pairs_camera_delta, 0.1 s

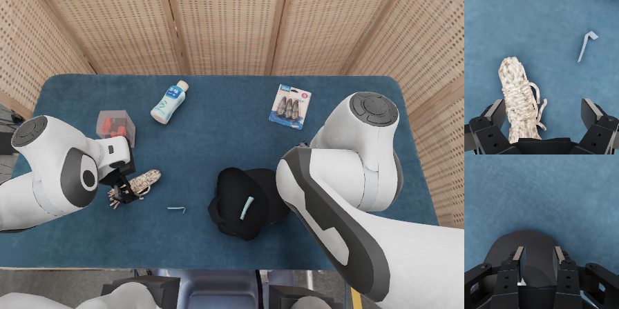R 200 52 681, -1 37 93, 55 78 -30, 30. L -282 82 745, 21 38 90, 34 84 -43, 77. Camera 843, 1 -38 -92

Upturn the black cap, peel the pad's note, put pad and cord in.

R: position x=+39 y=-4 z=-15 rotation rx=-1.0 ry=+1.6 rz=+2.8 grip=-1 | L: position x=-13 y=-11 z=-6 rotation rx=+1.1 ry=-7.3 rz=-1.1 grip=+1
